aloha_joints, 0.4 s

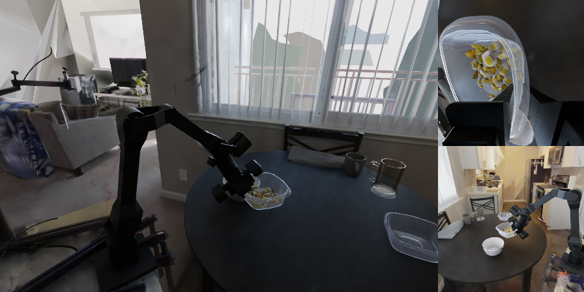R joints 1 103 62 -20 8 104, 419 -14 135, 48 -12 -87, -84 22 -50, 11. Camera -36 -511 617, 52 75 -41, 83 -56 0
[0.019, 1.793, 1.078, -0.349, 0.133, 1.808, 0.13]

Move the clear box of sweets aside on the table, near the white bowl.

[0.095, 1.546, 0.658, -0.196, 0.200, 1.937, 0.11]
